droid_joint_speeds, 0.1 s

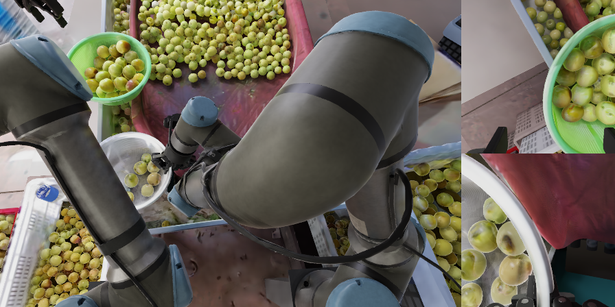R joints -40 -123 -122 -9 111 48, 386 155 106, -9 41 -91, 6 -91 -42, 13. L joints -64 -145 -31 -100 87 52, 794 468 315, -6 -12 -99, -43 -89 13, 88. Camera 79 -21 915, 40 -2 -92, -6 -100 0

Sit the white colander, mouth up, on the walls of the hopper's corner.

[0.00, -0.03, 0.01, 0.02, 0.00, 0.00, 1.00, 0.00, 0.00, 0.00, 0.00, 0.00, 0.00, 0.00]
